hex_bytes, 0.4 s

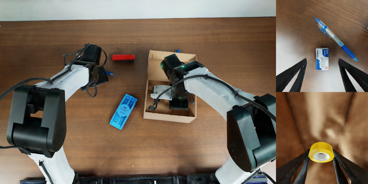R 162 738 238, 9 100 -1, 11 0 99, 54. L -186 766 344, -13 95 30, 92 1 38, 74. Camera 791, 1 94 35, 100 -1 0

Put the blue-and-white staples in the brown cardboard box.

82D7DD91880E7FB7EC99C8008008008008008003B3
